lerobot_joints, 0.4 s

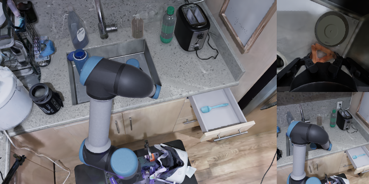R joints -215 -61 123 -152 -90 38, 475 -171 13, -1 0 -100, -96 -29 1, 75. Camera -204 -2 1251, 47 -14 -87, -28 -96 0
{"j1.pos": -215.2, "j2.pos": -61.4, "j3.pos": 123.3, "j4.pos": -151.6, "j5.pos": -90.1, "j6.pos": 38.1, "grip.pos": 88}

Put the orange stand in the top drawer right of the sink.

{"j1.pos": -215.1, "j2.pos": -64.7, "j3.pos": 122.9, "j4.pos": -147.9, "j5.pos": -90.1, "j6.pos": 38.2, "grip.pos": 41}
